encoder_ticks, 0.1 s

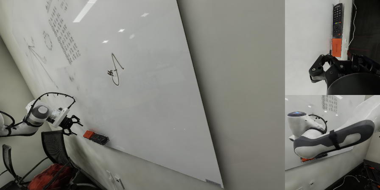R joints 54 63 -50 -69 17 128 -37, 779 225 298, 35 -38 -86, -72 48 -51, 68. Camera -32 -513 609, 95 23 -23, 15 -93 -33
2662,2759,1479,1262,2241,3510,1630,68

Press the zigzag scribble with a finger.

2683,2733,1470,1220,2238,3522,1621,68
